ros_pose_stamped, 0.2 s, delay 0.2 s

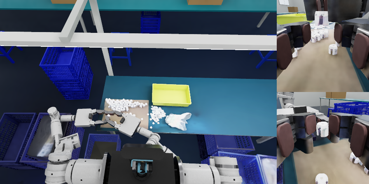R 472 300 115, 43 89 -11, 90 -44 -4, 26. L 470 292 79, 9 -100 -3, -100 -8 -4, 56. Camera -89 2 1332, 55 3 -83, 4 -100 -1
right_pose: {position: {x: 0.4720, y: 0.3000, z: 0.1146}, orientation: {x: -0.639, y: -0.381, z: -0.559, w: 0.367}}
right_gripper: {position: 0.0259}
left_pose: {position: {x: 0.4698, y: 0.2921, z: 0.0793}, orientation: {x: 0.520, y: -0.495, z: 0.522, w: 0.462}}
left_gripper: {position: 0.0558}

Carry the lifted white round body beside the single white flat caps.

right_pose: {position: {x: 0.4718, y: 0.2999, z: 0.1113}, orientation: {x: -0.639, y: -0.382, z: -0.559, w: 0.365}}
right_gripper: {position: 0.0255}
left_pose: {position: {x: 0.4691, y: 0.2889, z: 0.0787}, orientation: {x: 0.520, y: -0.495, z: 0.521, w: 0.461}}
left_gripper: {position: 0.0446}
